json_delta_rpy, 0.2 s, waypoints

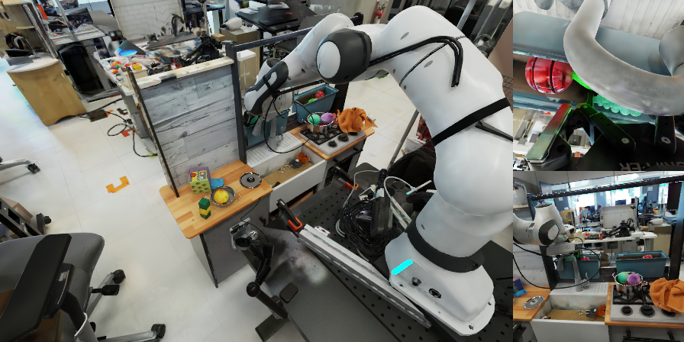R 827 -67 148, 44 0 -90, -20 98 -10, 73. Camera -15 472 781, 60 -40 -70, -56 -83 -1

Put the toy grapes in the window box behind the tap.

{"arm": {"position": {"x": 1.2, "y": 0.3, "z": -0.9}, "rotation": {"roll": -0.1, "pitch": 0.2, "yaw": -0.3}, "grip": 0.38}}
